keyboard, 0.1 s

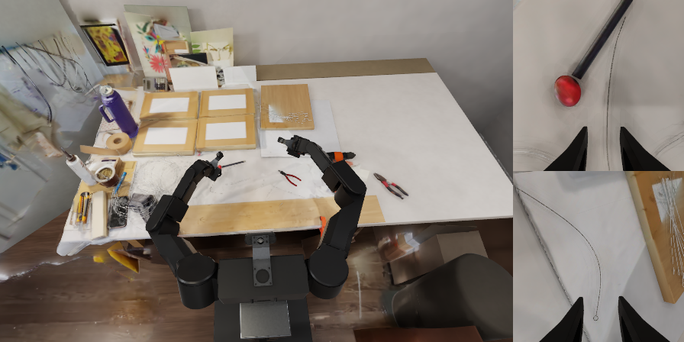R 168 1104 887, -23 74 63, 34 -54 77, 29. L -215 1172 764, 31 87 39, 77 1 -64, 26. Camera 1208, -1 83 55, 100 1 0

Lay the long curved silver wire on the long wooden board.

L> f3
